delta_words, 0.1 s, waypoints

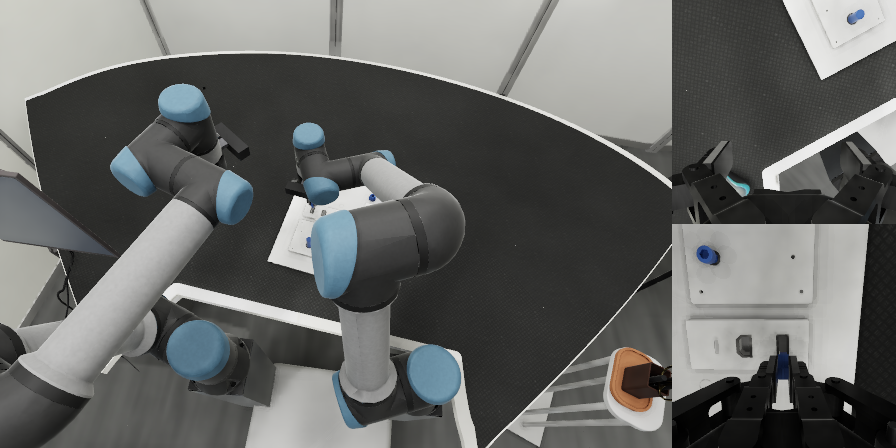R -48 1002 618, 1 100 -1, -96 1 29, 9. L -252 766 476, -2 100 -3, 71 0 -71, 85. Camera 1061, 2 88 47, 100 -2 0

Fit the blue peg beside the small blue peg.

R left 1 down 4 near 11 tipaway 0 close 9 L right 0
